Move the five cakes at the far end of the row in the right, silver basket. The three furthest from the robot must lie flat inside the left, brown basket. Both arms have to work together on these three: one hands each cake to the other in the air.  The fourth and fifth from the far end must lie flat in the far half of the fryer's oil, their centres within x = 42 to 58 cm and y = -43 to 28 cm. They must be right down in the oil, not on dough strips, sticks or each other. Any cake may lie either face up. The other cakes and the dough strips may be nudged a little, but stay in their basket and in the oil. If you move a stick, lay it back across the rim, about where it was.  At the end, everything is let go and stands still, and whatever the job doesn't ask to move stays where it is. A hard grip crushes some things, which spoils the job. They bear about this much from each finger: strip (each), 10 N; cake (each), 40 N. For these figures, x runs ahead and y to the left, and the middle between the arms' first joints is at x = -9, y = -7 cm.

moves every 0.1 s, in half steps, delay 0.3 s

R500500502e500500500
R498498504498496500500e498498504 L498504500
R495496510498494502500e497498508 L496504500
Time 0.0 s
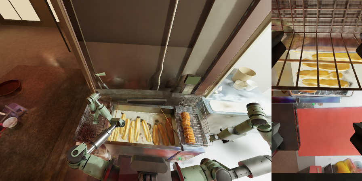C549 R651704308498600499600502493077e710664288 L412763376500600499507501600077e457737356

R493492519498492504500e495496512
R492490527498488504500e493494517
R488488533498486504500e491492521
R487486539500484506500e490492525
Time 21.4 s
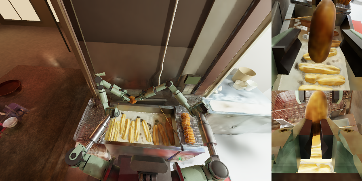C549 R505712408418556494507520598010e625691361 L492714411582554483493480402047e445716370

L506504500
Le486508501
L502502500e484510501
L502504500
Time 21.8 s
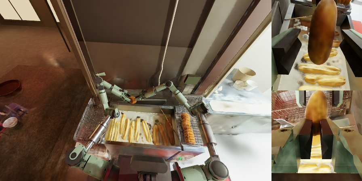C549 R505712408418556494507520598010e625691361 L493715410582554483493480402047e444718370

L504502498
L504502498
L504502500
L504504500e488508501
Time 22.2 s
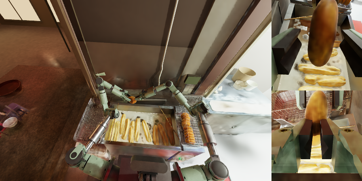C549 R505712408418556494507520598010e625691361 L494715410582554483493480402047e443719370

L504504500e486508501
L502504500
L504502500
L504502498
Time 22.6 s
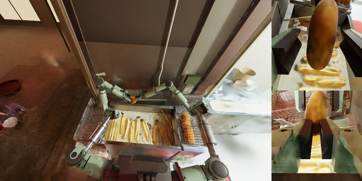C549 R505712408418556494507520598009e625691361 L495716410582554483493480402047e442720370

L502500500500500500495
L500500500500500500495
L500500500500500500490
L500500500500500500493e486504503
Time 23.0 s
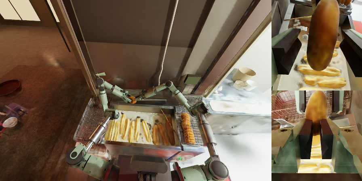C549 R505712408418556494507520598009e625691361 L495716410582554483493480402046e442721369

L500500500500500500490e484504503
L500500500500502500494
L500500500500500500490
L500500500500500500493
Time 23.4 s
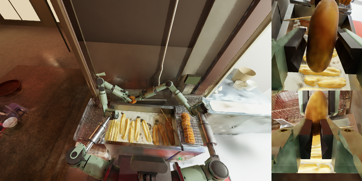C549 R505712408418556494507520598009e625691361 L495716410582554483493480402032e441721369

L500500500500500500490
L500498500500500500491
L500500500500500500495
L500500500500500500495
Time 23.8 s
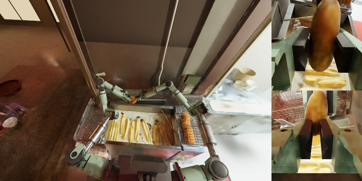C549 R505712408417556494507521598009e625691361 L495716410582554483493480402024e441722370

L500498500500500500495
L500498500500500500505
Le488504501
Le490504501
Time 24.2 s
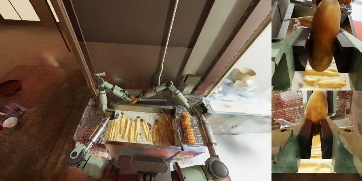C549 R505712408417556494507521598009e625691361 L495716410582554483493480402024e440722370

hold
hold
hold
hold
R500500500500500500515
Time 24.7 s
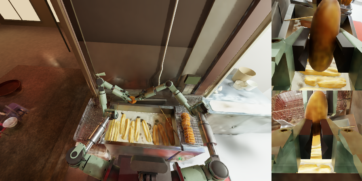C549 R505712408417556494507521598009e625691361 L495716410583554483493480402024e439722370

R500500498500500500515
R508494499500500500530
R514488501500500500522
R516484503500500500514
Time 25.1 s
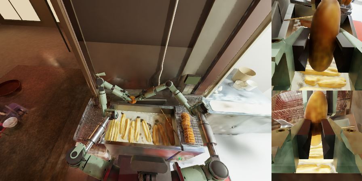C549 R505712408417556494507520598021e625691361 L495716410582554483493480402024e439722370

R516484503
R516484501
R516484501
R508492501
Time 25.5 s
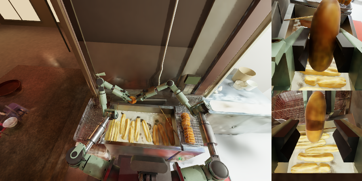C549 R508710409417556494507520598042e626690360 L495716410582554483493480402024e439722370

hold
hold
hold
L496500500e494500500
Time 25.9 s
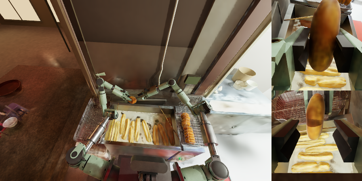C549 R510708409417556494507520598042e628688360 L495716410582554483493480402024e439722370

L482496501502500502500e480498505
L464494503506500506500e461496509
L448494502509500509500e441494512
L434496499509500513500e425492514
L421500494507500520500e409488511
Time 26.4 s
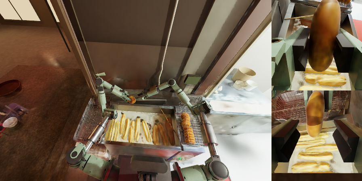C549 R510708409417556494507520598042e628688360 L491715410581556484493482402024e433721371

L413510486506500524500e396486508
L406520477504502526500e388484500
L401532463498504528500e381482493
L394544452492504533500e377478485
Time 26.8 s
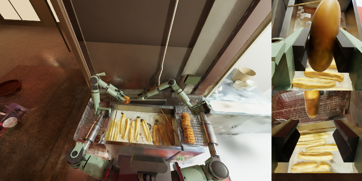C549 R510708409417556494507520598042e628688360 L475715408573567487495487401024e415719373

L389552442487504535500e376474477
L387558430479502536500e379470469
L384560420473500536500e385470460
L385558410468500534500e392468456
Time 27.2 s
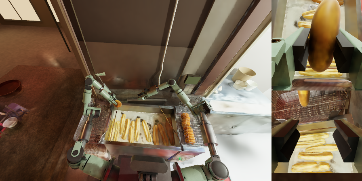C549 R510708409417556494507520598042e628688360 L453724398554582481495480402024e390714370

L391552406464496531500e402468451
L397544403460494527500e412470448
L407534403460492525500e422470450
L419522410463490521500e434472453
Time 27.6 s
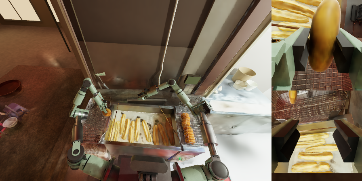C549 R510708409417556494507520598042e628688360 L432735382535586464502461408024e370708362

L434512421467490516500e445474456
L451506435473492512500e459480465
L466504452480494507500e472486474
L480502471488496505500e483492483
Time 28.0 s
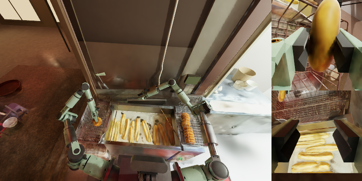C549 R510708409417556494507520598042e628688360 L412742360523576440518436426024e353702352

L491500491e494496494
hold
hold
hold
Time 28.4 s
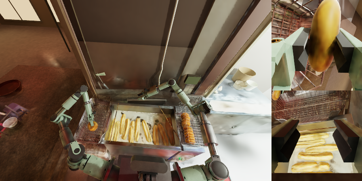C549 R510708409417556494507520598042e628688360 L407742353522571433523430433024e348700348

hold
R517510507502500496500e508498499
R564540527507500485500e524496498
R630578551512498473500e544494495
R693606560511496461500e562492491
R748618552507496453500e573490487
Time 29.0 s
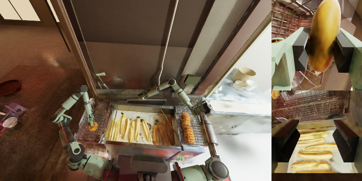C549 R516711411420560495507517598042e631688360 L407742353522571433523430433024e348700348

R789614529500492452500e587488480
R810600495492490452500e588486475
R814578459483494455500e588488469
R794552428475494464500e582488468
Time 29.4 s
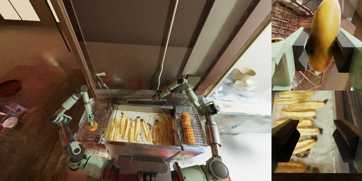C549 R567735421444583496505509600042e644685357 L407742353522571433523430433024e348700348

R756528409472494474500e572486467
R704510405473498482500e562488469
R646500419479500490500e548492474
R581496450488500495500e529496484
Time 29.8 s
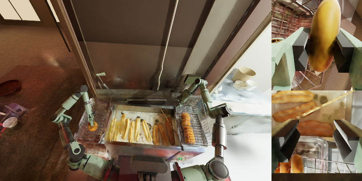C549 R630748407470593478502524597042e661683351 L407742353522571433523430433024e348700348

R529498480494500498500e508498495
R504500498
hold
hold
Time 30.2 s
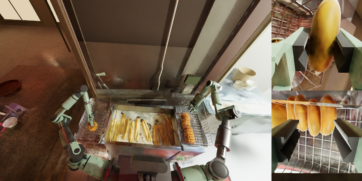C549 R650748396475591468503534594042e668681347 L407742353522571433523430433024e348700348

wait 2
R500510500500500500496 L500512500
R498518502 L500524500
R496520502 L500528500
R496520502 L500528500
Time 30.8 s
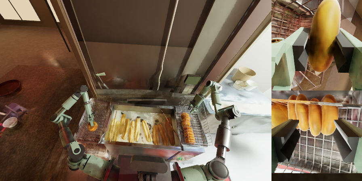C549 R650748396475591468503534594042e668682348 L407743353522571433523429433024e348700347

R496522502498500500500 L500528500
R496520502 L500526500
R496520504 L500526500
R496522504 L500528498
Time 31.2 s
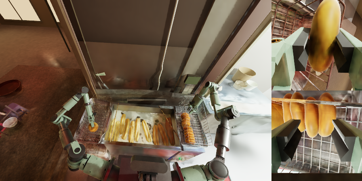C549 R650753396475591467503535594038e667684348 L407749353522571433523429433024e348702347

R496520502498500500500 L500528498
R496520502 L500528500
R494520502 L500528500
R496522502498500498500 L500528500
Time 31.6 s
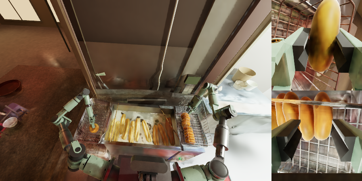C549 R649757397474591467503535594038e665686349 L407755353522571433523429433024e348704346

R498518500e490508505 L500528500
R494512496 L500526500
R496512494 L498526500
R498514494 L498528500
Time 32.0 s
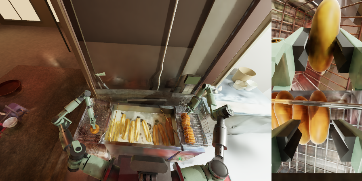C549 R648761398475591466503536593038e664688350 L407760353522571433522429433024e348706346

R500508498500500500495 L500528500
R500502500500500502495 L500528498
R498502500500500502490 L500528498
R498504498500500500490 L500528500
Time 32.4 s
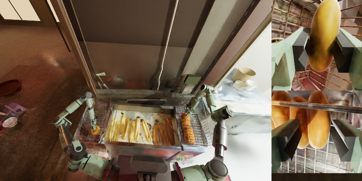C549 R647764397475591465503536593037e665690350 L407766353522571433522429433024e348709345

R500504498500500500490 L500528500
R500504500500500500491 L500528500
R500502500500500500490 L500522500
R500502500500500498490 L500516500
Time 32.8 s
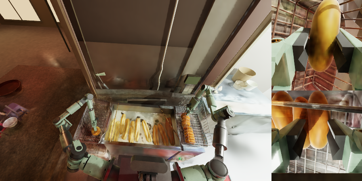C549 R647763396474590466503536593023e666690349 L407772353522571433522429433024e348711345

R502502500500500498492 L500512500
R502502500500500500493 L500510500
L500506500500500500514
L498502500500500500513
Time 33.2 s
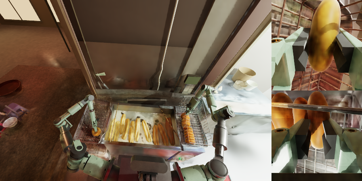C549 R647763397474590466503536593011e666690349 L407776353522571433522429433024e349713345

R504496500 L498500500500500500521
R506492502504500500505 L500500500500500500513
R512488503506500500500 L501496510500500500509
R516484503506500500500 L502492522
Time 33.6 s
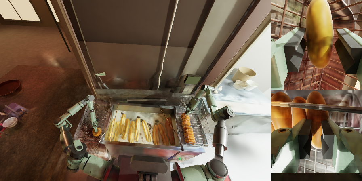C549 R647763397474590466503536593011e667690349 L407777353522571433522429433039e349713345

R518482503508500499500 L504490526
R520482505508500499500 L504490526
R520480505508500499500 L501484516
R516480505508500501500 L500478506
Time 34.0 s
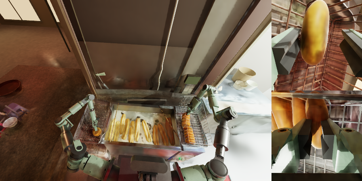C549 R650761397475592470503532595011e671689346 L407776356522571433522429433047e351713347

R510476501506500504500 L500474502
R504476500 L500472500
R502474500502502502500 L500472500
R502474500502502504500 L500472500
